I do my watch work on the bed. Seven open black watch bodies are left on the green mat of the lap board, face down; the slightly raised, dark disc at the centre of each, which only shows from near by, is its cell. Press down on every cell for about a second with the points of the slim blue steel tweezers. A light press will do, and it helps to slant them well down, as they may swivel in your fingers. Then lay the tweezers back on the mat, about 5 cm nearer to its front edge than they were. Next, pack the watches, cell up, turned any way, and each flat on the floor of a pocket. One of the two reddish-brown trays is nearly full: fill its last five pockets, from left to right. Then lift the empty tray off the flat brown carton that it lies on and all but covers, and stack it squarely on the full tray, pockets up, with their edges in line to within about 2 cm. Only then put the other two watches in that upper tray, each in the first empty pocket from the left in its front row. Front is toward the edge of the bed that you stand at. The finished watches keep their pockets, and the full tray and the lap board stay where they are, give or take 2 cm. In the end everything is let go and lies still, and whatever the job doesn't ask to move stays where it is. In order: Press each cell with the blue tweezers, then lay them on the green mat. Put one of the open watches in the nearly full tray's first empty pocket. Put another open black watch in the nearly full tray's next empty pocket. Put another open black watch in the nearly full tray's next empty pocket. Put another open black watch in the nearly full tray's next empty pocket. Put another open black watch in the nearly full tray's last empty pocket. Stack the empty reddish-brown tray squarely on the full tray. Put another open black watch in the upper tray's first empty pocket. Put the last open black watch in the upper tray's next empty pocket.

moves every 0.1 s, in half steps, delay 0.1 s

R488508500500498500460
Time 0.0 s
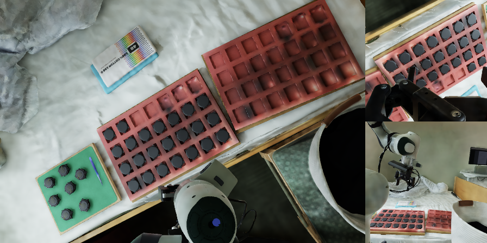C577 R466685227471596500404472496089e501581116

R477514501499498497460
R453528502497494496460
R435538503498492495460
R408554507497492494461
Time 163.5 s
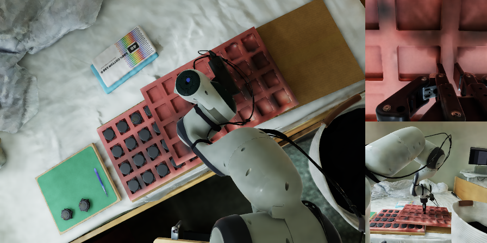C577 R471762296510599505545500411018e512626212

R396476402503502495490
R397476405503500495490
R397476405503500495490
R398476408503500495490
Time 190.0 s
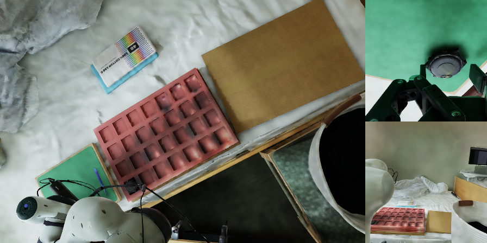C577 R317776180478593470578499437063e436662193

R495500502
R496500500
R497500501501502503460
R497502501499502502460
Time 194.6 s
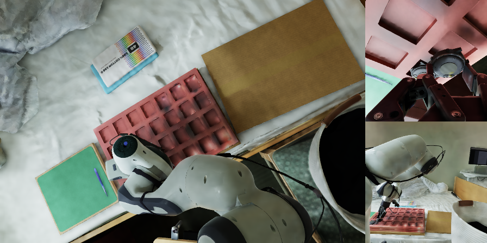C577 R405761221480591464590502457046e507630214

R521496495505492491490
R518494496505492491490
R514492499504494493490
R511492501503498495490
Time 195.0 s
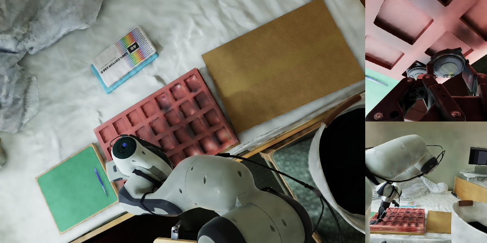C577 R407762220484592464592501460046e506629214

R506492501
R504494502
hold
hold
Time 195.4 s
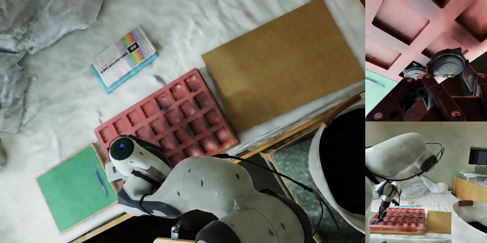C577 R408761221486593465592500461046e506628214

R496500498
R496500498
R496500498
R496500498
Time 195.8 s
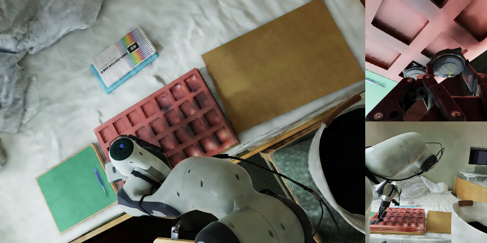C577 R408760221486593465592499460046e506628213

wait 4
R496508500
R496514500
R496520500
R495524502
R496528503
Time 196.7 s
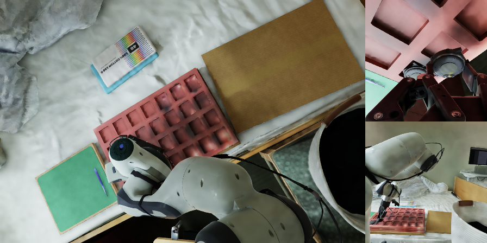C577 R408761220486593465592499460046e506628214

R495530504
R493532508
R490532510
R489534512
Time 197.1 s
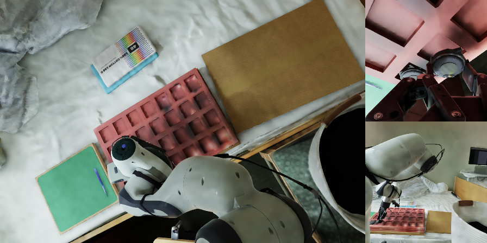C577 R409763219486592464592498460046e506629214

R487534511
R487530511
R487524511
R486520513504500505490
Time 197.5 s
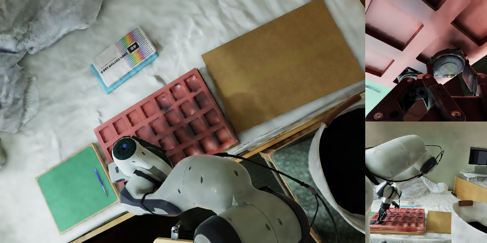C577 R409765219487592463592497460046e505630215

R488518514504500505490
R488518514504500505490
R488518514504500505490
R488516509
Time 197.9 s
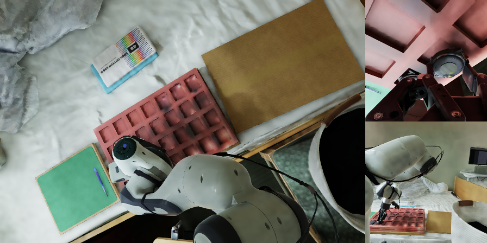C577 R409766220486592464592498460046e505631215

R491512504
R495506502
hold
hold
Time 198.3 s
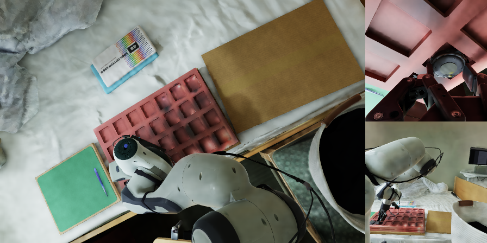C577 R407768221485592465592500460046e504633216

R502496501
R502496501
R503496499
R503496499
R503496499
R503496499
R503496499
R503496499
R503496499501500498514
R503496499501500498508
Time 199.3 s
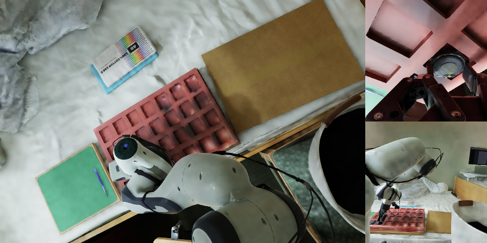C577 R407768221485592465592500460046e504633216

R503496499501500498508
R503496499
R503496499
R503498499
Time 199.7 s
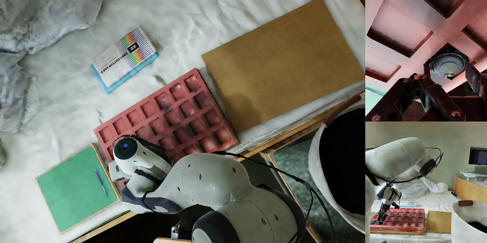C577 R407767221485593465592500460053e504633216

R504498497
R504500497
hold
hold
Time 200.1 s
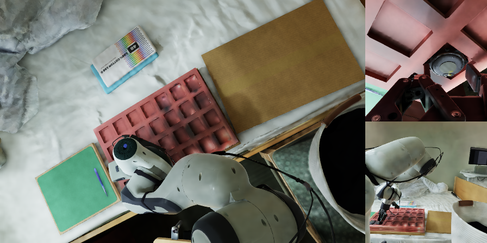C577 R407767221485593465592500460053e504632215

R501490498
R500478500
R500458500
R503440499
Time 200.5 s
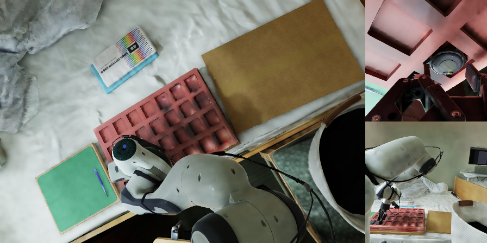C577 R407765221485593466592500460053e504630215

R509420491
R517408486
R522408480
R525412479
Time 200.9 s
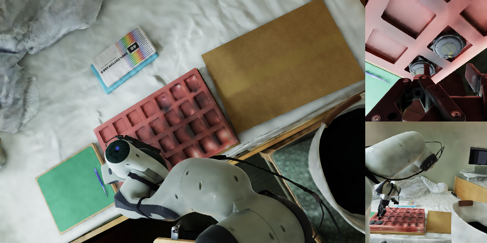C577 R406754220485593467592501461053e507624212

R524428481
R521442482
R516462488
R511476492
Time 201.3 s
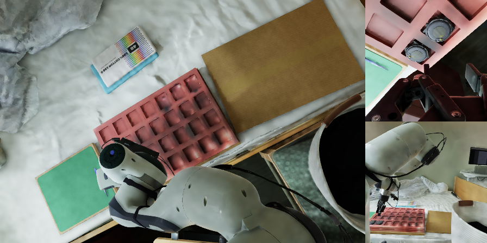C577 R408746218486593467592500461053e510618208

R508484498
R504488500495502502500
R504488502495502502500
R503488504
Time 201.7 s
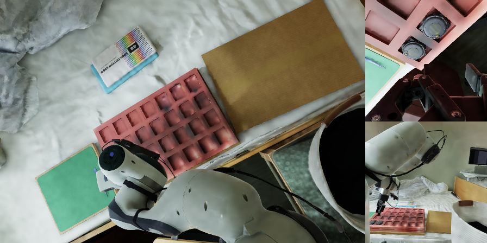C577 R409745217486593467592499460053e510617207

R501492503
R499496502
hold
hold
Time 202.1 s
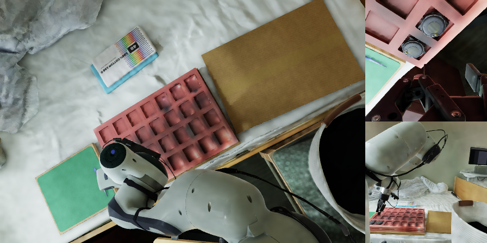C577 R409744217485593466591499459053e511616207

hold
hold
hold
hold
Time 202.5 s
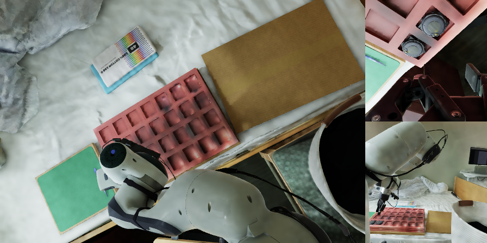C577 R409744217485593465592500460053e511616207

hold
hold
hold
hold
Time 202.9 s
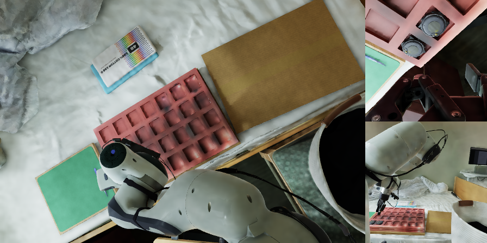C577 R409744217485593465592500460053e511616207

hold
hold
hold
hold
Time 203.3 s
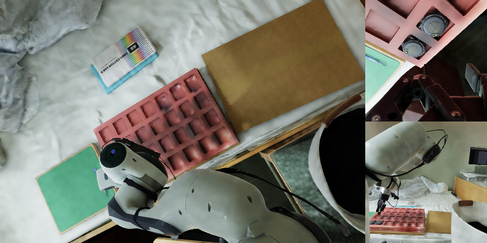C577 R409744218485593466592500460053e511616207

hold
hold
hold
hold
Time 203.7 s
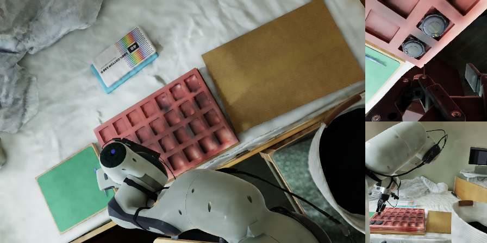C577 R409744218485593466592500460053e511616207

done
